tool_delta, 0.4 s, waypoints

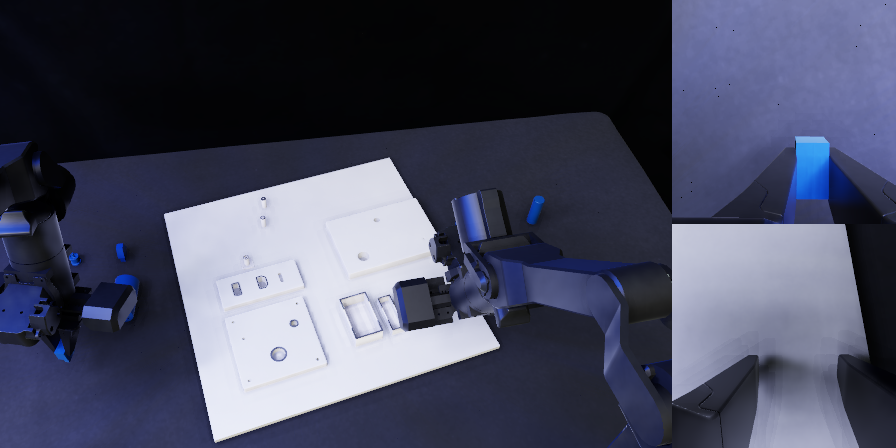R 156 713 471, -10 88 46, 98 0 20, 32. L -340 673 383, -3 96 -29, -99 0 13, 9. Camera 734, -1 76 65, 100 1 0

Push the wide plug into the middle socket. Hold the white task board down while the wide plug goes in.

R491500503500497500501 L488465468490494554491
